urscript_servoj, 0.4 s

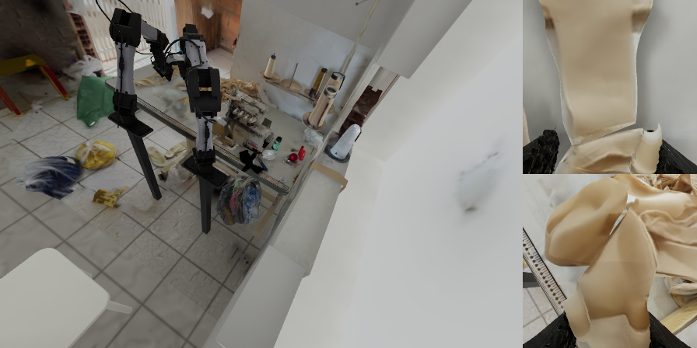R joints 48 83 84 -58 -4 -9, 234 48 233, 31 44 -84, 84 -55 2, 39. L joints 24 122 89 -48 4 26, 399 399 14, 16 -1 -99, -4 -100 0, 56. Camera -456 -611 798, 60 16 -78, 50 -84 20
servoj([0.8323, 1.4547, 1.4579, -1.0092, -0.0704, -0.1486]) # right
rq_move(150) # right
servoj([0.4229, 2.1298, 1.5468, -0.8362, 0.0701, 0.4542]) # left
rq_move(104) # left

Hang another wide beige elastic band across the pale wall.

servoj([0.8592, 1.3758, 1.5327, -1.0251, -0.0316, -0.0469]) # right
rq_move(159) # right
servoj([0.4207, 2.1357, 1.5367, -0.8324, 0.0736, 0.4565]) # left
rq_move(112) # left
